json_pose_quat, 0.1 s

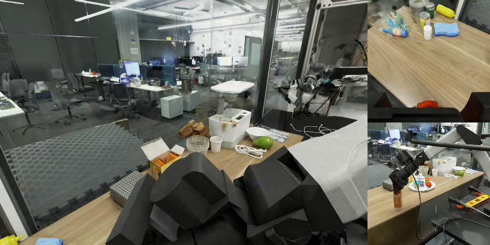R 447 330 130, 60 44 -68, 59 -81 0, 40. Camera 300 416 472, 63 -69 -36, -75 -66 -2
{"arm": {"position": [0.447, 0.330, 0.130], "rotation": [0.125, -0.870, -0.283, -0.383], "gripper": 0.040}}

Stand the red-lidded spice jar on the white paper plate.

{"arm": {"position": [0.457, 0.271, 0.156], "rotation": [0.103, -0.886, -0.238, -0.385], "gripper": 0.000}}
